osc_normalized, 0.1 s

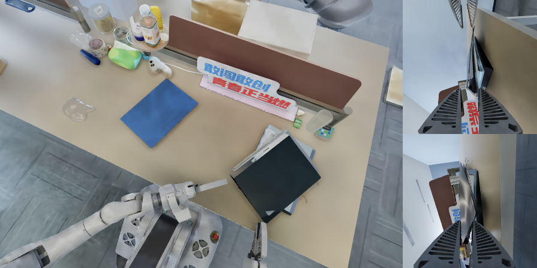R 272 -348 63, 98 19 -8, -12 18 -98, 24. L 357 -149 95, 64 -75 -15, 0 20 -98, 39. Base. Camera 212 -126 949, 32 14 -93, 41 -91 0

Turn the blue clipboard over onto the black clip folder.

[-0.052, -0.022, 0.040, -0.011, 0.030, -0.006, 0.58, -0.015, 0.091, 0.004, -0.014, 0.024, 0.042, 0.35, 0.000, 0.000, 0.000]
